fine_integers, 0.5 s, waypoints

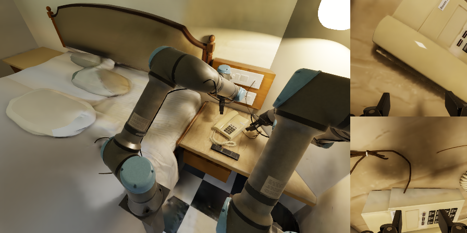R 658 -71 279, 17 46 -87, -94 34 0, 50. L 741 131 276, 4 -15 -99, -97 -24 0, 72. Camera -206 -9 1044, 65 35 -68, 47 -88 0
65842,-7124,27910,-15438,22032,4085,4978,74072,13094,27575,23932,-18684,1879,7247

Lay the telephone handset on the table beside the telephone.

65053,-8196,30217,-15525,21947,4229,5817,73160,11014,26807,27424,-13663,2057,7217
